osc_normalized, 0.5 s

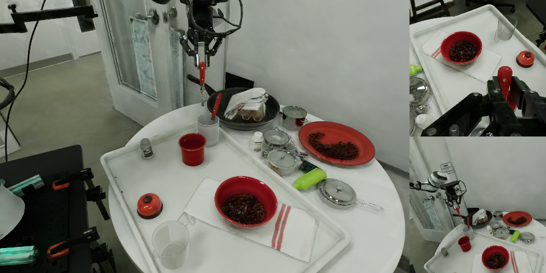R 584 137 323, -28 -71 -65, -93 37 -1, 16. Camera 308 -486 587, 33 72 -61, 91 -42 0

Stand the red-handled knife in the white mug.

[0.021, -0.010, -0.022, -0.040, 0.020, 0.033, 1.00]
